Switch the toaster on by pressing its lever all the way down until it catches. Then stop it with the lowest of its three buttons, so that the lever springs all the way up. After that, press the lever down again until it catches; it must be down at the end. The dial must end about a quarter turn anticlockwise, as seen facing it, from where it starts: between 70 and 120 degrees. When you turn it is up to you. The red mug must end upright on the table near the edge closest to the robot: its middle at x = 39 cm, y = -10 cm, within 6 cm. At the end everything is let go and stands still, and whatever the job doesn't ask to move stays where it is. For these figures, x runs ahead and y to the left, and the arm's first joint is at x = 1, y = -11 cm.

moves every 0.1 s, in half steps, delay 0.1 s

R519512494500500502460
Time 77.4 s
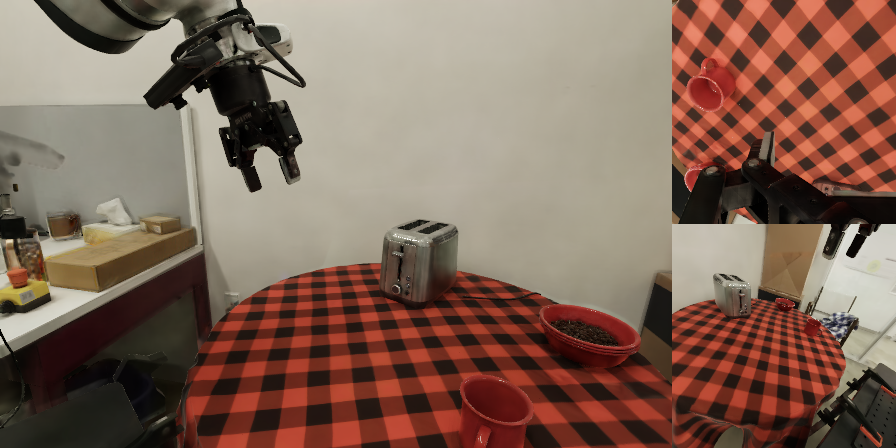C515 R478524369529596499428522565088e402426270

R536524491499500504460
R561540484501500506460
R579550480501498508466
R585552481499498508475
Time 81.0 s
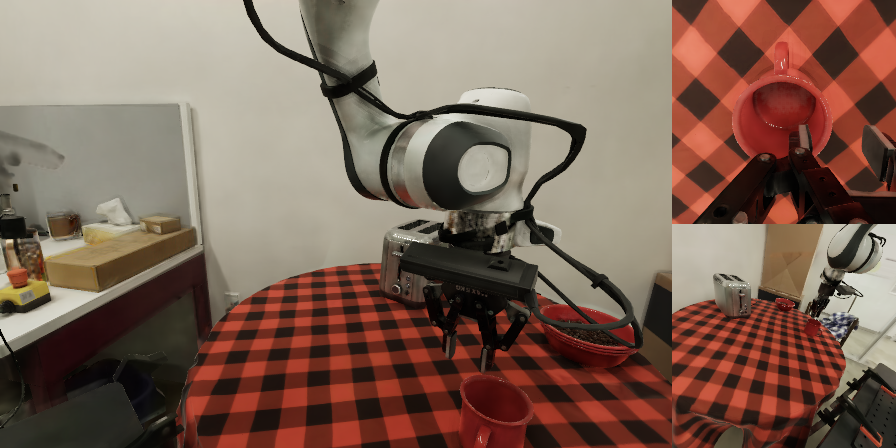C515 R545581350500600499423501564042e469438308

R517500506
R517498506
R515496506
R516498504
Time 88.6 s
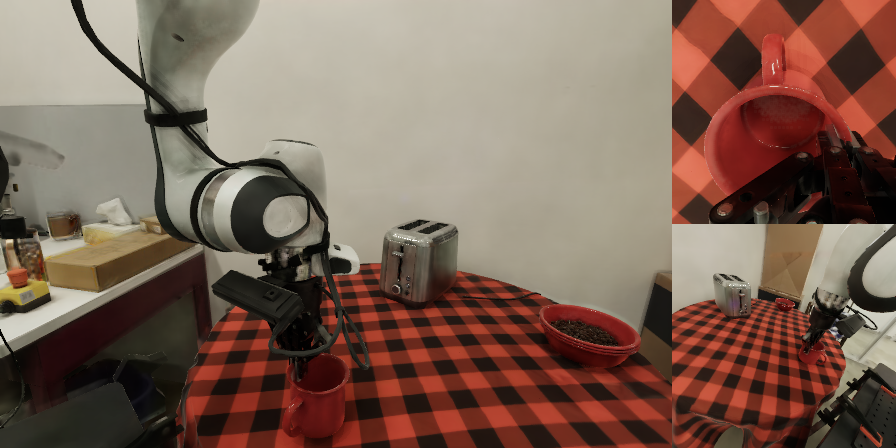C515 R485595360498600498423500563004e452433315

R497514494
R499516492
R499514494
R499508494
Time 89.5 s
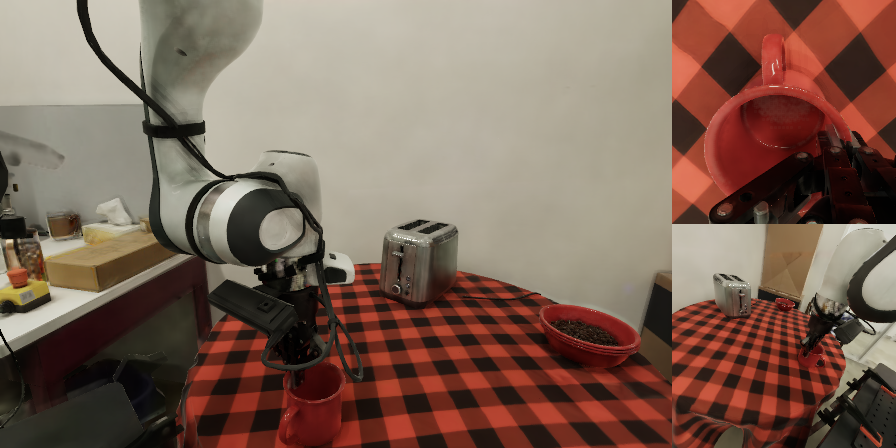C515 R484598360499600498423500564004e454434318

R499502494
R499502494
R499502494
R499502494
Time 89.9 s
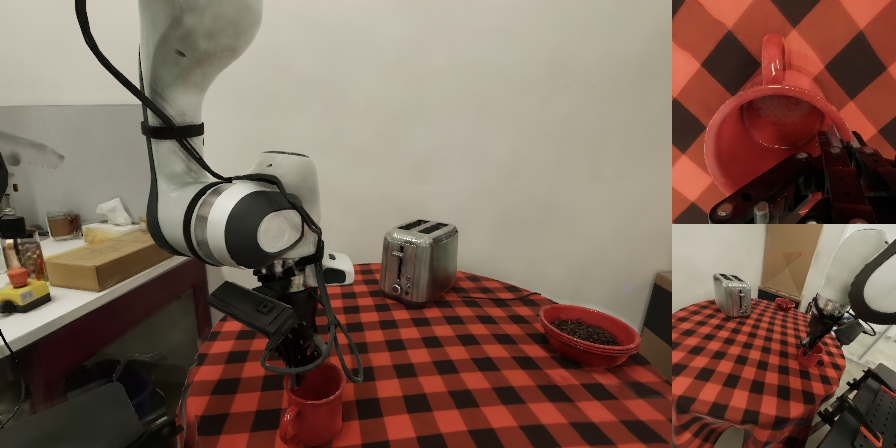C515 R484598360500600500423500564004e454434318

R499502494
R499502496
R499502496
R499502496500500500539
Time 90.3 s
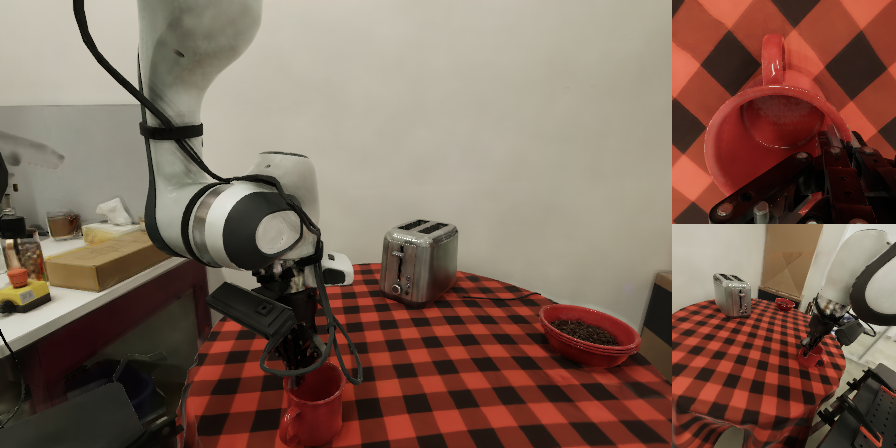C515 R484598360500600500423500564004e454434318

R499502496500500500539
R499502496500500500537
R502496502500500500528
R503492508502498500520
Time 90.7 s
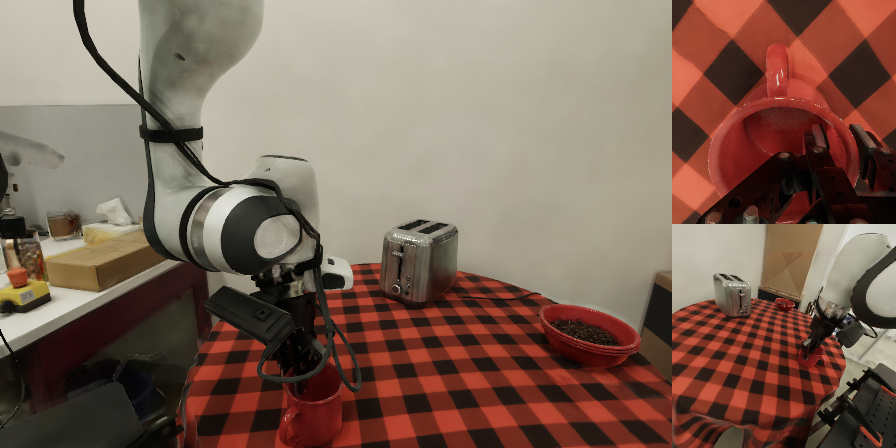C515 R483599359500600499423500564027e454435319

R503492508502498500512
R503492508
R503492508
R503492506
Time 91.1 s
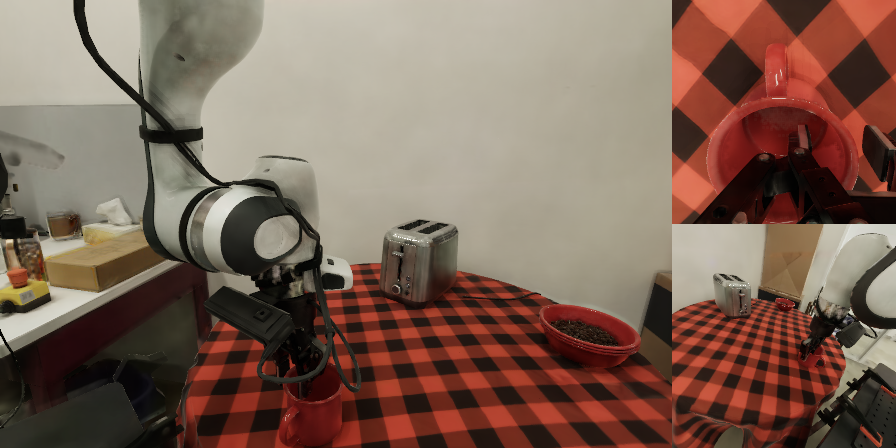C515 R483599359500600500423500564043e454435319

R503492504
R502496500
hold
hold
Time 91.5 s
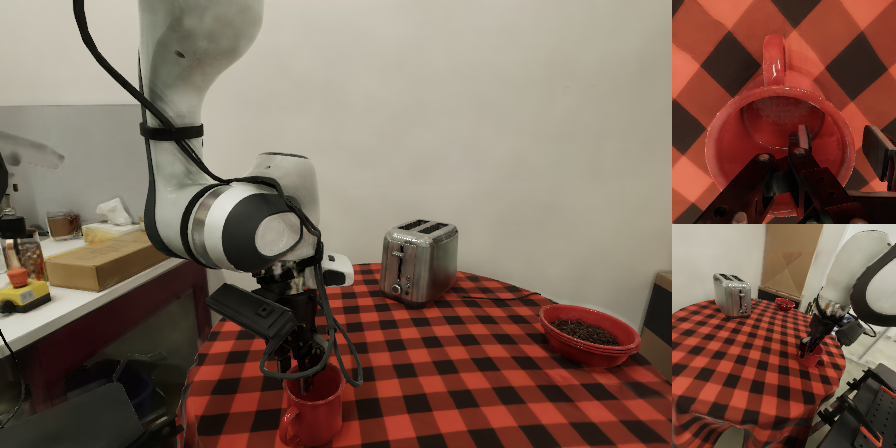C515 R484598360500600501423499564043e454434318

hold
hold
hold
R500476500
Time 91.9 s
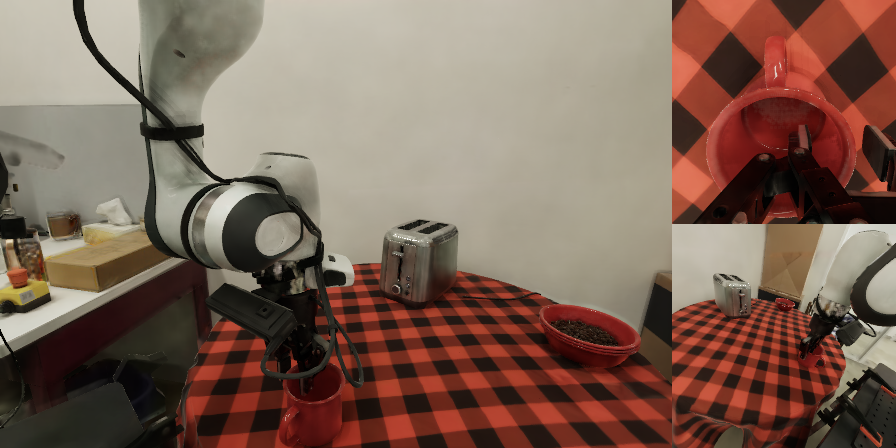C515 R484598360500600500423499563043e454434317

R500452500
R504416503
R505388505
R521384525512506502500
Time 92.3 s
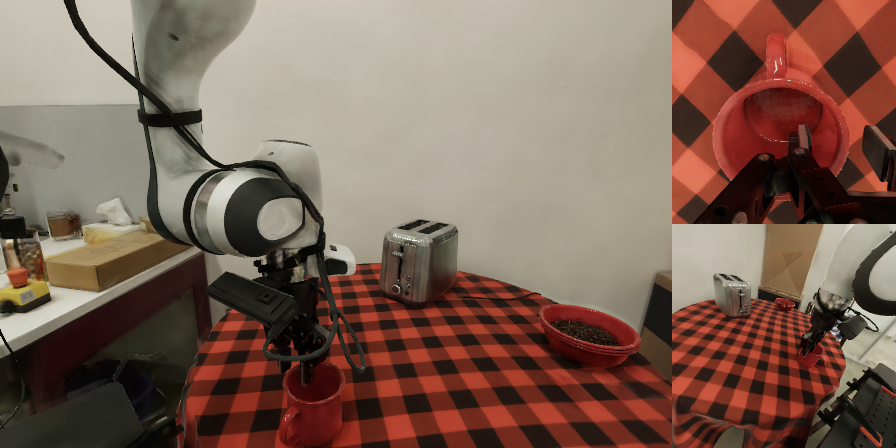C515 R484593360499600499423499563043e451431313

R537390543520508503500
R549428557528510506500
R556466566528508506500
R561498571527508508500
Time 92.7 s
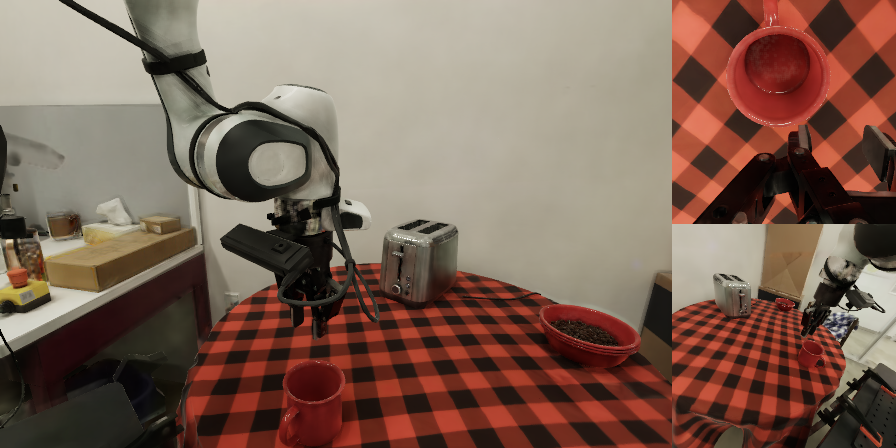C515 R490577367498600510425492566043e443426304

R565518577527510510500
R570528582527510510500
R573534586527510508500
R577536587527510508500
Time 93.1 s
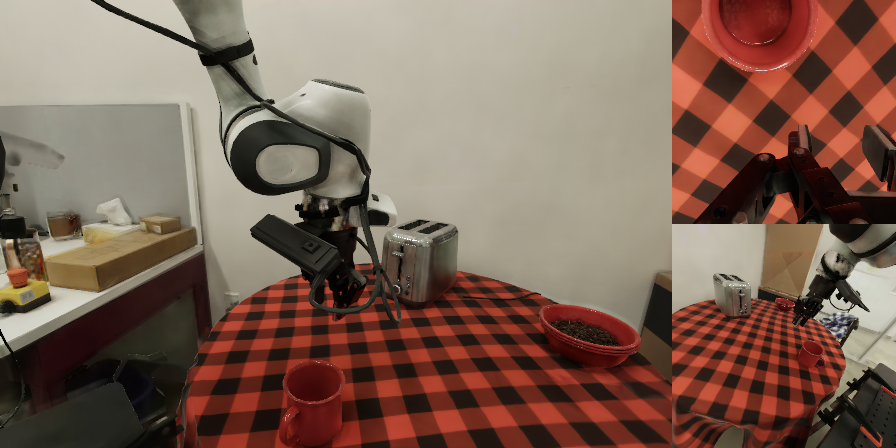C515 R497575377494597524428479567043e447428307

R577536587529512508500
R579536587529512508500
R579536587529512508500
R580538585527512508500
